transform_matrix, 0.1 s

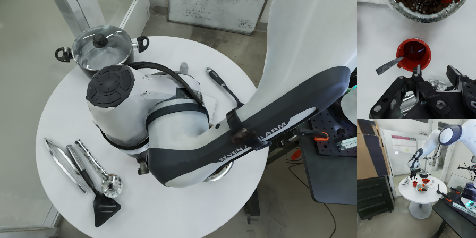R 672 180 160, 0 0 -100, -23 97 0, 47. Camera 573 337 718, 2 -45 -89, -100 -5 0
matrix: -0.972 -0.234 -0.002 0.672 -0.234 0.972 -0.003 0.180 0.003 -0.003 -1.000 0.160; gripper: 0.047

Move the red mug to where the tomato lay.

matrix: -0.972 -0.235 -0.002 0.670 -0.235 0.972 -0.005 0.180 0.003 -0.005 -1.000 0.142; gripper: 0.048
